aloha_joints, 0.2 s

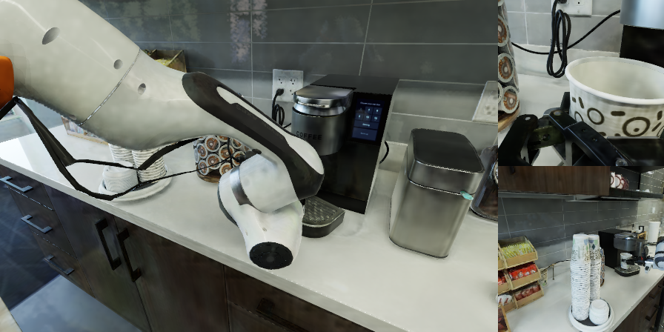R joints -44 36 11 -102 111 117 33, 735 -272 132, 93 38 -4, 38 -93 3, 80. Camera 167 -546 460, 71 52 -47, 58 -81 -2
[-0.763, 0.634, 0.194, -1.772, 1.942, 2.050, 0.571, 0.91]

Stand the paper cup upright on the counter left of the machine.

[-0.773, 0.510, 0.198, -1.914, 1.948, 2.057, 0.574, 0.91]
